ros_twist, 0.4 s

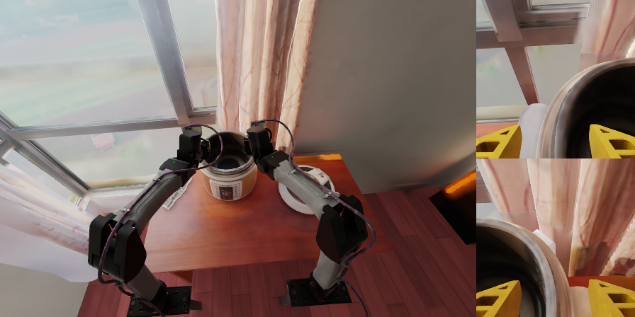R 506 -98 277, 90 0 -44, 1 -100 1, 44. L 505 139 274, 90 0 -44, 0 -100 -1, 44. Camera -45 -6 835, 63 -2 -77, -5 -100 -2

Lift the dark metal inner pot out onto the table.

right_twist: {linear: {x: 0.012, y: 0.010, z: -0.050}, angular: {x: 0.00, y: 0.02, z: 0.00}}
right_gripper: {position: 0.036}
left_twist: {linear: {x: 0.014, y: -0.011, z: -0.047}, angular: {x: 0.00, y: 0.01, z: 0.00}}
left_gripper: {position: 0.036}
